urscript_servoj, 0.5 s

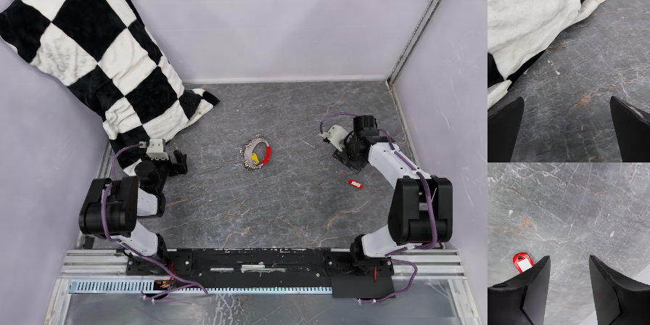R joints 0 87 52 -31 3 -52, 325 -338 60, 42 -3 -90, 70 -62 35, 41. L joints 4 91 11 66 9 -2, 356 300 61, 97 -9 -23, -8 -99 8, 87. Camera -167 14 956, 48 3 -88, 1 -100 -3
servoj([-0.0057, 1.5122, 0.9141, -0.5341, 0.0479, -0.9023]) # right
rq_move(135) # right
servoj([0.0668, 1.5823, 0.1982, 1.1509, 0.1543, -0.0404]) # left
rq_move(0) # left

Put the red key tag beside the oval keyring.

servoj([-0.0311, 1.6320, 1.0484, -0.8597, -0.0389, -1.1152]) # right
rq_move(138) # right
